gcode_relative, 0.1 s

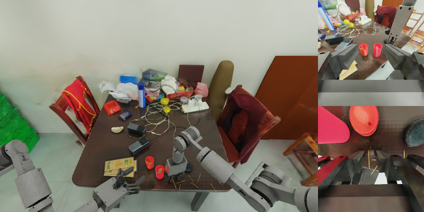R 448 -84 26, 0 0 -100, 28 -96 0, 27. L 414 104 172, 68 -57 -45, -64 -77 0, 60. Base. Camera 105 -1 900, 73 0 -68, -1 -100 0

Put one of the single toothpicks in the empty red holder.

T1 G91 G1 X0.1 Y0.8 Z-0.8 A0.0 B0.0 C0.0 S10.9
T2 G91 G1 X0.0 Y0.0 Z0.0 A0.0 B0.0 C0.0 S61.6
